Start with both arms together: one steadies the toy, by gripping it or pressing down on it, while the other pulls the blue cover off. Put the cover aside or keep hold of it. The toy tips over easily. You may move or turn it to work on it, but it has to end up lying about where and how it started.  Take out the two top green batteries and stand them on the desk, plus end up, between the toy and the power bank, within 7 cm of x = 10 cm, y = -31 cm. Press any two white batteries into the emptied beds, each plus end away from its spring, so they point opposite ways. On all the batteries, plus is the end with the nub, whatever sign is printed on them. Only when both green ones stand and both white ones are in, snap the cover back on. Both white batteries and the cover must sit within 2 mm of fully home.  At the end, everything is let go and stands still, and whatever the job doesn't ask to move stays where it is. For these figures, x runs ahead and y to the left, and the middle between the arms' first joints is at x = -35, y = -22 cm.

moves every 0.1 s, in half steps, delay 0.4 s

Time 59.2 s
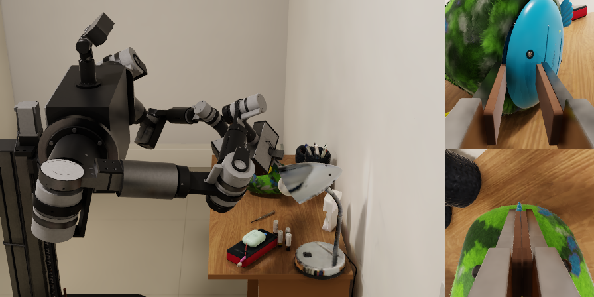C525 R543747726555577531473552419000e497707620 L516755749532512406406518471019e428765870

L504496500502526504500
L504496498504528504500
L502496496504524504500
L502496496502518502500
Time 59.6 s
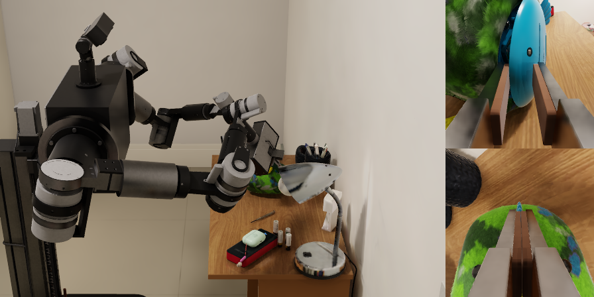C525 R543747726555577531473552419000e497707620 L516755750510516402401515493015e440762867

L502498498500510500485
L502498500500502500485
L500498500500500500493
L500500500500500500493
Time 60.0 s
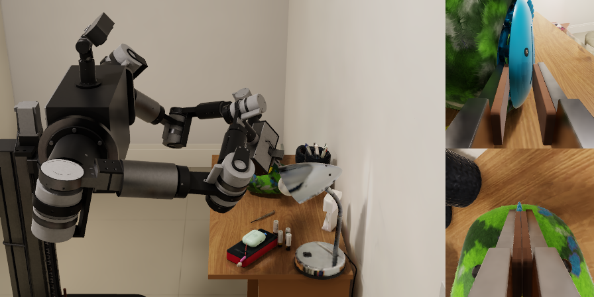C525 R543747726555577531473552419000e497707620 L516755749490519402401512512015e451759862

L500500500500500500493
hold
hold
hold
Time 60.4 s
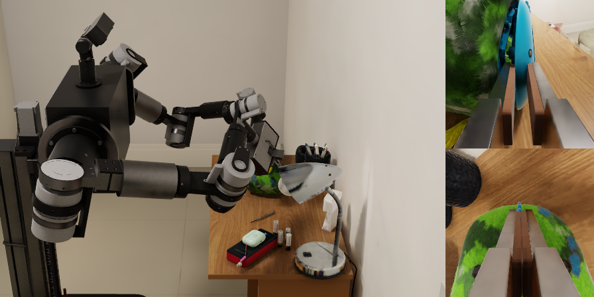C525 R543747726555577531473552419000e497707620 L516755749487519403402512515008e453759861

hold
L494500502
L488502504
L484502506
L482502506
L480502506
L478502508
L488502506
hold
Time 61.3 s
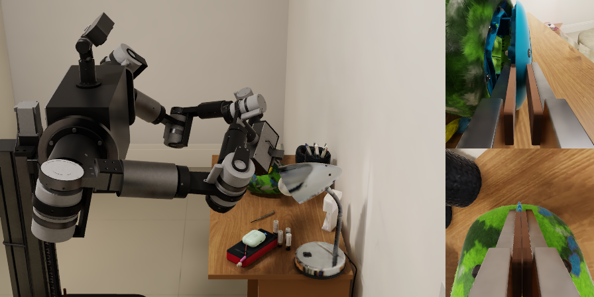C525 R543747726555577531473552419000e497707620 L513755750488519403402512515007e451759862

hold
hold
L498490516502498494494
L498480532502496488494
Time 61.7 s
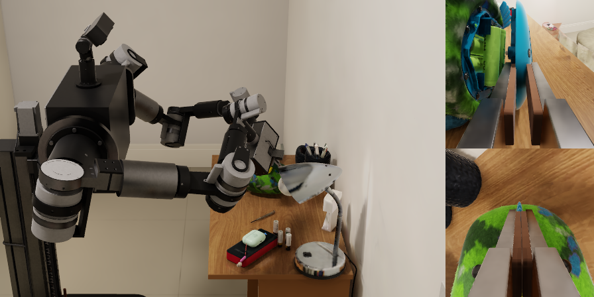C525 R543747726555577531473552419000e497707620 L510755751488519403402512515007e448759865

L497472556504492470494
L497466576509488456494
R498500498500504500500 L499482578511484444494
R496500494500508500500 L501498574513482434494
R494500492500510500500 L501506572513482434494
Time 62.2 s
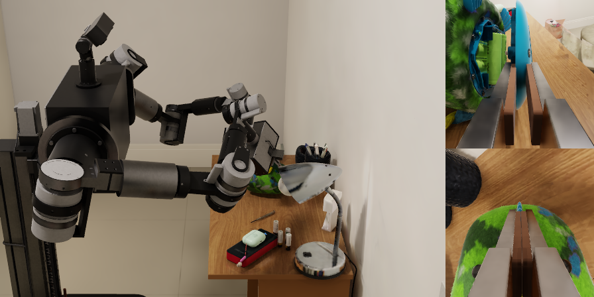C525 R543747726555577531473552419000e497707620 L510751759494522403404524512006e442758870

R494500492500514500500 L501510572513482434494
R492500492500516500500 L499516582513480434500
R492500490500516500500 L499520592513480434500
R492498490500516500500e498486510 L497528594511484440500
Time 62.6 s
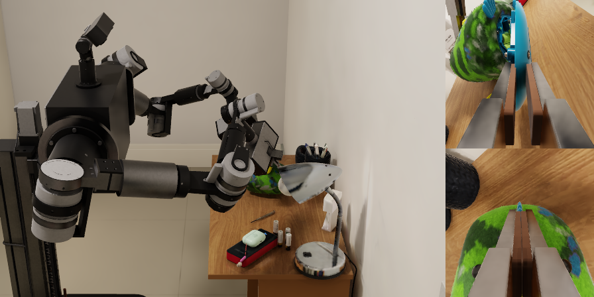C525 R542747725556577529470552420000e497707621 L511748773516527405421562505003e427756879

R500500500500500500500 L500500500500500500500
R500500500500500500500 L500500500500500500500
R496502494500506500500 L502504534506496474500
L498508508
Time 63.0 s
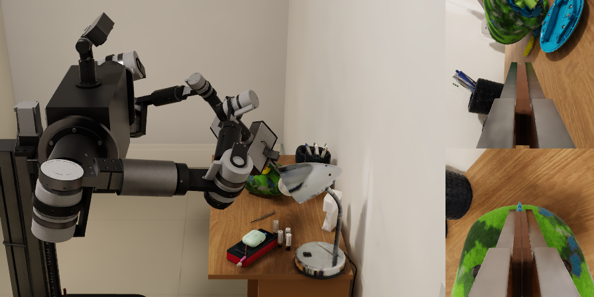C525 R541747723559578523460552424000e496706623 L511751792543520412464593504000e404758883

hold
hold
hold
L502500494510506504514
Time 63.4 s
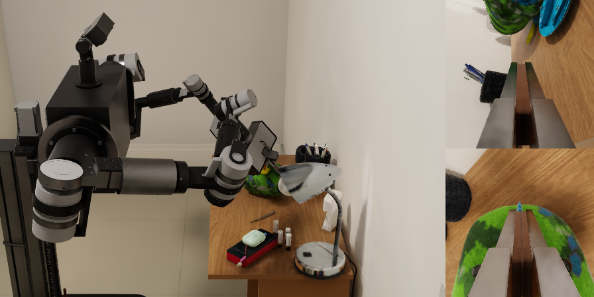C525 R540747723560577522460552425000e496705623 L511752795545519413469595504000e399759882

L504498488520510506511
L512492480534516508527
L514492474546522513523
L516488470550520513515
L514488466550516513509
